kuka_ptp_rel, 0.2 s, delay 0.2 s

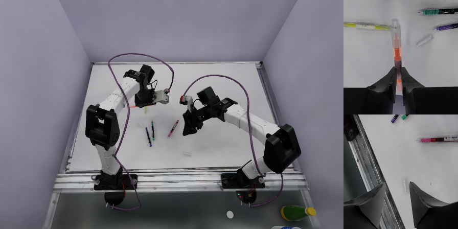R joints 35 86 63 -36 -40 -6, 207 -29 142, -6 75 -66, 78 -38 -50, 41. L joints -22 107 94 -68 3 65, 359 189 125, 12 -11 -99, -99 -6 -11, 9. Camera -167 45 951, 49 -1 -87, -1 -100 0

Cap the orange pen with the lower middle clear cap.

R: PTP_REL {A1 6.72, A2 -4.35, A3 -5.92, A4 2.82, A5 8.32, A6 -1.04}
R: GRIP(41.6)
L: PTP_REL {A1 2.29, A2 0.15, A3 -0.79, A4 0.54, A5 -0.40, A6 -6.10}
L: GRIP(0.0)
